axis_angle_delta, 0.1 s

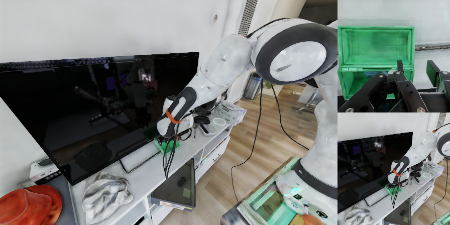R 535 349 105, 14 11 -98, -18 98 8, 39. Camera 49 577 684, 74 -40 -54, -47 -88 2

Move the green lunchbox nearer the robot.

position: 3.6 1.0 0.1; rotation: -0.82 -0.54 -0.17 2.9; gripper: 4.0
